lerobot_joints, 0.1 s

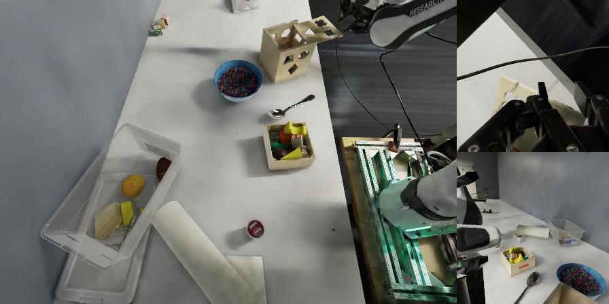R joints -19 2 -56 -141 -18 178 -97, 589 169 152, 57 10 -81, -60 -62 -50, 36. Camera -180 526 627, 45 5 -89, 6 -100 -2
{"j1.pos": -19.4, "j2.pos": 1.5, "j3.pos": -56.4, "j4.pos": -141.3, "j5.pos": -18.0, "j6.pos": 177.7, "j7.pos": -97.3, "grip.pos": 41}

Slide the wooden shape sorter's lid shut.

{"j1.pos": -11.8, "j2.pos": 9.3, "j3.pos": -65.4, "j4.pos": -137.9, "j5.pos": -36.1, "j6.pos": 179.8, "j7.pos": -78.6, "grip.pos": 41}
